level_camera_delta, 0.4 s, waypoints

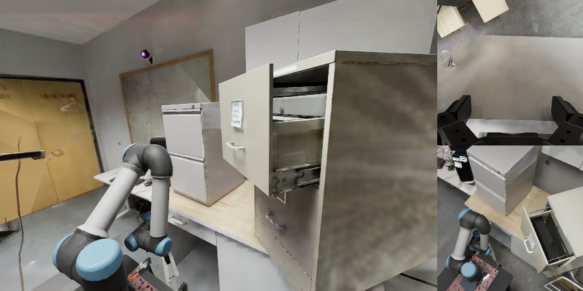R -344 835 834, 13 99 8, -50 0 87, 85. Camera 669, -1 23 97, 100 6 0

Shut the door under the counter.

R525501513502493496500
